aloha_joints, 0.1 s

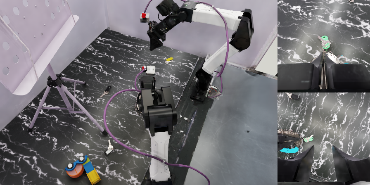R joints 0 68 65 -45 -16 -15, 306 -272 211, 65 25 -72, 35 -94 -1, 46. L joints -58 118 55 42 8 3, 262 -151 41, 37 -86 -36, -92 -40 0, 3. Camera -4 472 844, 28 -55 -79, -89 -45 0
[-1.011, 2.061, 0.966, 0.732, 0.146, 0.059, 0.03, -0.007, 1.187, 1.132, -0.781, -0.273, -0.255, 0.50]

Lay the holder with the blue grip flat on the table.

[-1.016, 2.066, 0.959, 0.717, 0.141, 0.059, 0.16, -0.007, 1.187, 1.132, -0.781, -0.273, -0.255, 0.50]
